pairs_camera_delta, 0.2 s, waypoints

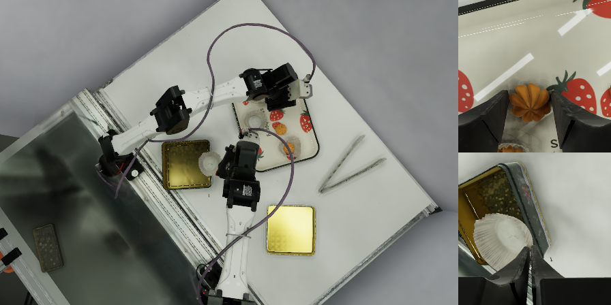R -24 38 826, -27 -36 90, 87 31 38, 2. L 186 -197 954, 59 3 80, 7 99 -9, 42. Camera 957, 0 -8 -100

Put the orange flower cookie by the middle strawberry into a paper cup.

R: position x=+35 y=-12 z=+8 rotation rx=-0.4 ry=-0.4 rz=+2.1 grip=-2 | L: position x=-5 y=-2 z=-26 rotation rx=+0.0 ry=+0.9 rz=-0.1 grip=-17
